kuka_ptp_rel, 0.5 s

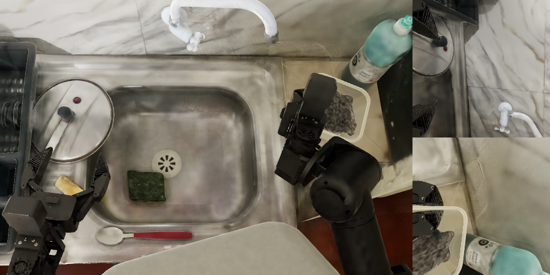R joints -4 -18 12 -124 -53 51 -65, 507 -254 221, 74 -33 -58, -36 -93 7, 4. L joints 47 8 8 -148 10 25 -4, 369 232 269, 94 -13 -30, -14 -99 0, 92. Camera 150 15 992, 31 -5 -95, -2 -100 4

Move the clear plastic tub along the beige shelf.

R: PTP_REL {A1 0.24, A2 0.72, A3 2.70, A4 1.44, A5 2.23, A6 -2.37, A7 -5.11}
R: GRIP(0.0)
